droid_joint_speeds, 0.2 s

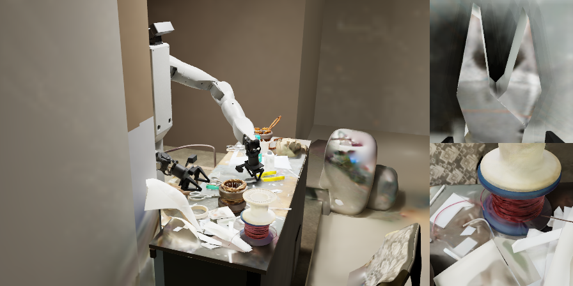R joints 31 -3 -4 125 -5 -25 0, 444 -253 184, 93 -2 -37, -2 -100 -2, 89. L joints 56 44 -91 -84 -33 6 68, 556 235 23, 7 18 -98, -71 70 7, 50. Camera 1002 -1657 928, -32 88 -34, 94 34 0

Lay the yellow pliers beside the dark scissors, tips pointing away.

[0.00, 0.00, 0.00, 0.00, 0.00, 0.00, 0.00, 0.01, 0.01, -0.01, 0.02, 0.01, -0.01, 0.02, -0.02, 0.90]
